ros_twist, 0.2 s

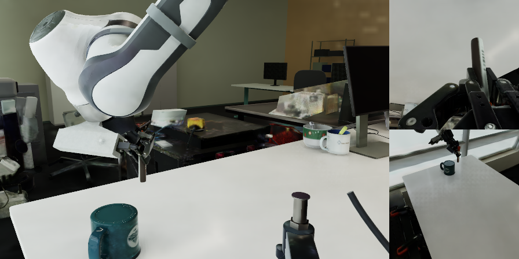R 657 232 192, 30 -55 -78, 87 50 -2, 17. Camera 12 531 408, 80 -56 -21, -57 -82 0

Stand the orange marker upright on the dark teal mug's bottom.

twist: {linear: {x: -0.039, y: 0.121, z: 0.003}, angular: {x: -0.01, y: 0.02, z: 0.16}}
gripper: {position: 0.000}
